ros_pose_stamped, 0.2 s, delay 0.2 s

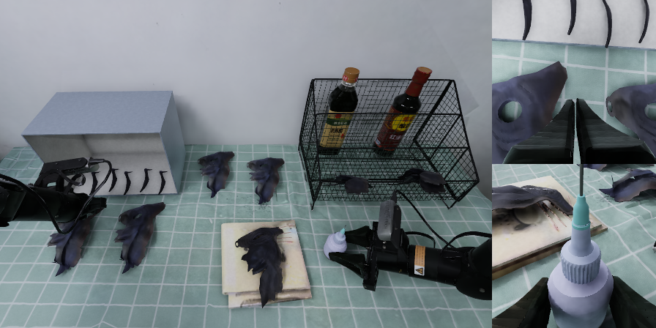R 283 -167 36, 41 80 -43, 89 -45 2, 43. L 370 380 57, 50 -7 -86, 7 -99 12, 0. Camera 26 38 561, 69 -2 -72, -2 -100 1
right_pose: {position: {x: 0.2827, y: -0.1675, z: 0.0358}, orientation: {x: -0.716, y: -0.447, z: -0.460, w: 0.274}}
right_gripper: {position: 0.0429}
left_pose: {position: {x: 0.3702, y: 0.3803, z: 0.0569}, orientation: {x: 0.964, y: 0.050, z: 0.257, w: 0.048}}
left_gripper: {position: 0.0000}

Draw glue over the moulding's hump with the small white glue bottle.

right_pose: {position: {x: 0.2795, y: -0.1646, z: 0.0357}, orientation: {x: -0.710, y: -0.451, z: -0.463, w: 0.279}}
right_gripper: {position: 0.0371}
left_pose: {position: {x: 0.3776, y: 0.3828, z: 0.0679}, orientation: {x: 0.959, y: 0.045, z: 0.276, w: 0.034}}
